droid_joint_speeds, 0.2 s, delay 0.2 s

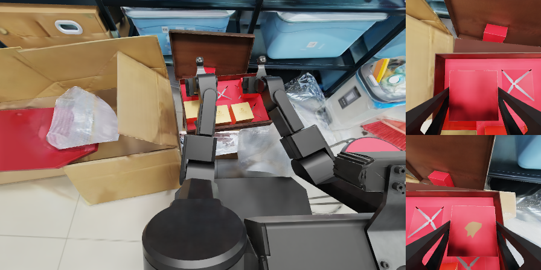R joints -30 -2 25 -73 -11 -18 60, 578 -45 447, 64 14 -76, 13 -99 -6, 80. L joints 27 2 -7 80 -6 14 -79, 546 191 455, 49 13 -86, 15 -99 -7, 80. Camera 69 194 1091, 38 -2 -93, -2 -100 2

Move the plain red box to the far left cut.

[0.01, -0.02, 0.02, 0.07, -0.01, -0.03, -0.08, 0.23, 0.01, 0.00, -0.01, -0.01, 0.00, 0.01, 0.00, 0.23]
